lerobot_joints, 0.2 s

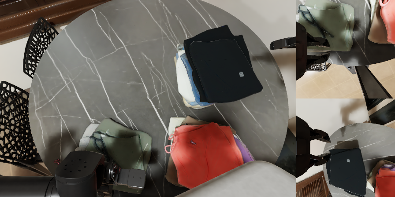R joints -126 -68 117 -80 59 -63 19, 548 -438 310, 48 8 -87, -3 100 8, 45. L joints -68 60 -103 -153 10 82 -51, 180 189 73, -17 -2 -98, -96 24 16, 22. Camera 164 62 844, 41 -5 -91, -12 -99 0
{"right_j1.pos": -125.8, "right_j2.pos": -68.5, "right_j3.pos": 116.8, "right_j4.pos": -80.4, "right_j5.pos": 59.3, "right_j6.pos": -63.2, "right_j7.pos": 19.0, "right_grip.pos": 49, "left_j1.pos": -68.3, "left_j2.pos": 59.8, "left_j3.pos": -103.3, "left_j4.pos": -153.1, "left_j5.pos": 9.8, "left_j6.pos": 81.9, "left_j7.pos": -51.0, "left_grip.pos": 24}

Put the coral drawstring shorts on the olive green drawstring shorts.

{"right_j1.pos": -125.8, "right_j2.pos": -68.5, "right_j3.pos": 116.8, "right_j4.pos": -80.4, "right_j5.pos": 59.3, "right_j6.pos": -63.2, "right_j7.pos": 19.0, "right_grip.pos": 50, "left_j1.pos": -69.4, "left_j2.pos": 59.9, "left_j3.pos": -102.7, "left_j4.pos": -154.2, "left_j5.pos": 10.4, "left_j6.pos": 82.7, "left_j7.pos": -51.8, "left_grip.pos": 50}
